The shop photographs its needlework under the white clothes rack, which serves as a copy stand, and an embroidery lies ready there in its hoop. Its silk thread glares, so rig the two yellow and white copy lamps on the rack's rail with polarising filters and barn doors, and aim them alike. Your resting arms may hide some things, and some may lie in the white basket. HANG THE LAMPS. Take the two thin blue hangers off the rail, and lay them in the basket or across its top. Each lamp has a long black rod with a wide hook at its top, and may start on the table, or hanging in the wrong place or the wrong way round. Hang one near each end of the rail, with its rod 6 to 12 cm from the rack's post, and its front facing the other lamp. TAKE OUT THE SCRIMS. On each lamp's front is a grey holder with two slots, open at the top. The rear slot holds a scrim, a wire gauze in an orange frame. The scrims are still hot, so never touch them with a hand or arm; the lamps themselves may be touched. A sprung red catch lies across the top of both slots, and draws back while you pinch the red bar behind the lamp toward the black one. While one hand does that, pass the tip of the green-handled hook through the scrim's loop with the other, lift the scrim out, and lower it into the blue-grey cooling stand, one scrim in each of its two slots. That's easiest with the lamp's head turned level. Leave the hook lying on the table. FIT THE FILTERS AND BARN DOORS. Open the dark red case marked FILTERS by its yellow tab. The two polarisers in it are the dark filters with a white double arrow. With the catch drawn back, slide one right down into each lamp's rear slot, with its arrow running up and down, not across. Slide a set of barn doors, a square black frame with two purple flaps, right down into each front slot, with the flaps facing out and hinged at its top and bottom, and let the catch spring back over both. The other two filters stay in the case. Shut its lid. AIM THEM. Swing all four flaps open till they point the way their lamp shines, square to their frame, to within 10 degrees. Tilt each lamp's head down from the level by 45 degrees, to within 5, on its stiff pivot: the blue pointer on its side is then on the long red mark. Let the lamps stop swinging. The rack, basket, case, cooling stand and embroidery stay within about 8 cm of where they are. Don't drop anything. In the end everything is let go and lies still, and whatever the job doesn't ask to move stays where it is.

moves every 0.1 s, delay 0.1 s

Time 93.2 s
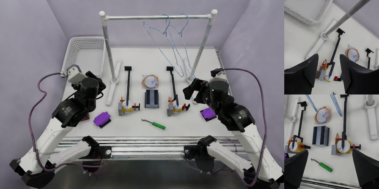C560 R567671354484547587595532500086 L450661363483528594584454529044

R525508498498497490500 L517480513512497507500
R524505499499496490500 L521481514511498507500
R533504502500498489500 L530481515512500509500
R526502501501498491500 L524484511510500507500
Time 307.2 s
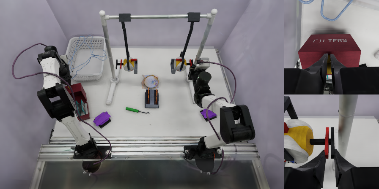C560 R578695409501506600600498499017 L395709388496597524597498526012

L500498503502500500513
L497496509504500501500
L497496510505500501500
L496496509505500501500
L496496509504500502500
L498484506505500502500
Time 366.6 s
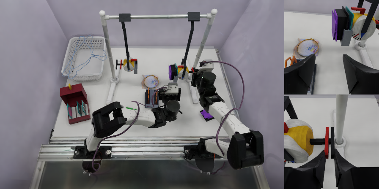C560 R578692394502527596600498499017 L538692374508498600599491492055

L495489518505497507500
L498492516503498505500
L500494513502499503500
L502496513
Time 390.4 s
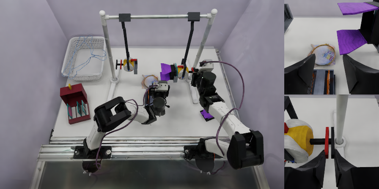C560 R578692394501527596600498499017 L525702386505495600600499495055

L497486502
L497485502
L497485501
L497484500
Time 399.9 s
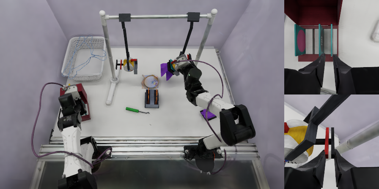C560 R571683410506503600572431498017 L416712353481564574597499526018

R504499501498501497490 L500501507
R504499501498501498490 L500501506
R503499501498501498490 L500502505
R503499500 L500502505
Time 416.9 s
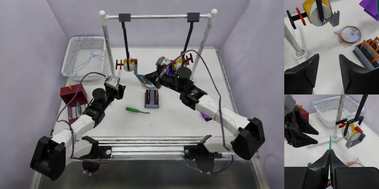C560 R506665373418505557557489582002 L474696381543513589590503456041

R514483531509535509499 L474495531506464495500
R514481530509535510499 L475491536507465494500
R515477529509535511499 L477487542509467494500
R516477528508534511499 L483480544510476493500
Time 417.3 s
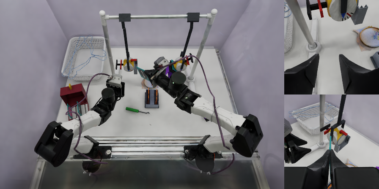C560 R506662379436496576576489564002 L470701389516515597598507482041

R517477525508532510499 L489478541510485493500
R517475521508528510499 L492477533509491492500
R517470520509528511499 L493478523508494493500
R517466520510529512499 L496483515507496494500
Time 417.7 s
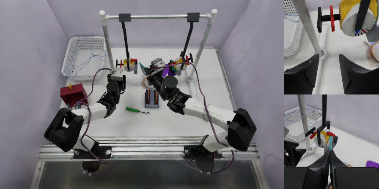C560 R507664384455492589589489544002 L468699398507511599600506493041

R515468516509524511499 L497486509506497495500
R515472514508524510499 L497488509505497495500
R516474512507523510499 L497489508505497495500
R514474511507522510499 L497489508505497495500
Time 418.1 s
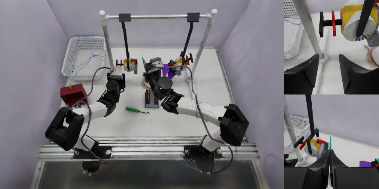C560 R508660388474484595596491525002 L468698398506510599600505493041

R512479510506521509499 L497490507504497496500
R513484510505521509499 L498492506503498497500
R512487509504520509499 L498494503502498498500
R511487506503516507499 L499498501
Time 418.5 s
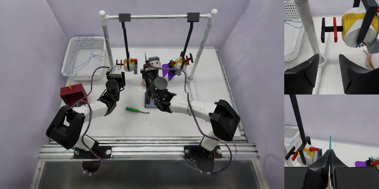C560 R509659391491480597600495509002 L468695400505506600600502495041

R511487503503511506499
R510485500502507505499 L500503499
R508485500502505505499 L500503499
R506487500502504504499 L501503499
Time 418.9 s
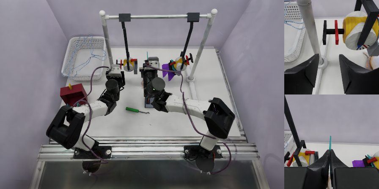C560 R511659392498479598600497502002 L467695400504505600600501496041

R505487500502503503499 L501503499
R503489500502502503499 L501502499
R502494500 L501502499
L501502499
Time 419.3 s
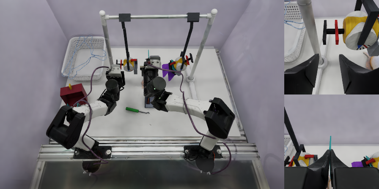C560 R512656392501477597600501499002 L467695400504505600600501496041

L501502499
L501502499
L501502499
L500502499
L500502499
L501501508
L502500514
L502499519
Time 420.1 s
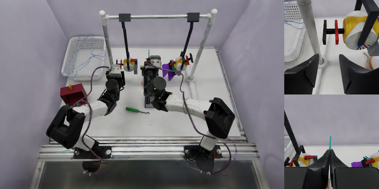C560 R512656392501477597600501499002 L468696401504506600600501496041

L500498515
L498497513
L499497512
L500497513
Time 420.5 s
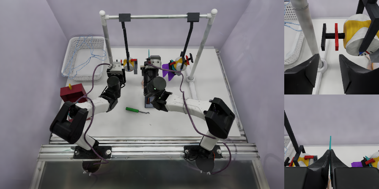C560 R512656392501477597600501499002 L468696405502506600600502498041

L500498513
L501498512
L501498513
L500497512
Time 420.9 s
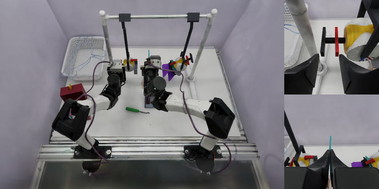C560 R512656392501477597600501499002 L468696408502507600600502498041

L500497508
L499498505
L500498503
L500498503
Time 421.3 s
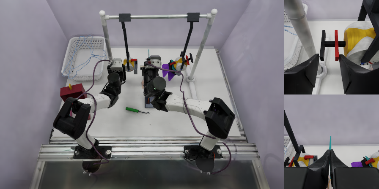C560 R512656392501477597600501499002 L468696410502507600600501498041

L500498503
L500498503
L500499502501500500460
L500500501500500500460
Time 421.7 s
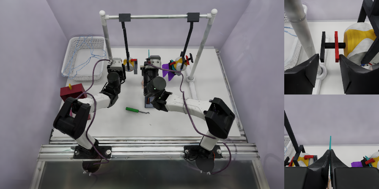C560 R512656392501477597600500499002 L468695411503506600600501497029

L500501500500500500471
L500500500500500500484
L500500500500500500484
L500500500500500500484
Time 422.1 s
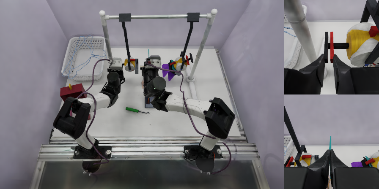C560 R512656392501477597600500499002 L468695411503506600600501497017

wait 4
R493502500 L502502489497500500490
R487505500 L503504477493500499490
R475510501499500501499 L503499471491500499490
R469514503 L501496467490499499490
R475512503500502502499 L500496473492499499490
R485513504500503503499 L497496476493498498490
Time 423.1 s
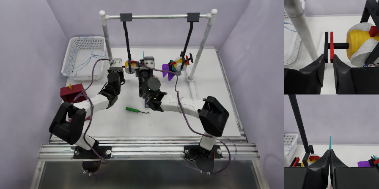C560 R502660392497478597600499503002 L469694405504515599600502495017

R493511505501504504499 L497496478494498498490
R496509506501504504499 L498495478494498498490
R495509506501504504499 L498495480495497499490
R498506504500503503499 L498496485496497499490
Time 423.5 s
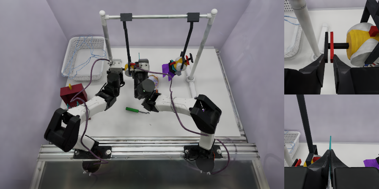C560 R499664394498478597600499502002 L469694400505520598600501495017

R499505504501503503499 L497497487497498499490
R500503503501503503499 L496497488497498499490
R499505504501503503499 L495497488496498500490
R499508505500503502499 L495498488496498500490
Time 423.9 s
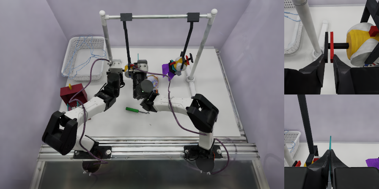C560 R498666394498477597600500502002 L468693398504523597600501496017

R499508505500503502499 L496498488495498500490
R500505504500503503499 L496499489496498500490
R501502504501503503499 L497499490497499500490
R502500503501503503499 L497499492
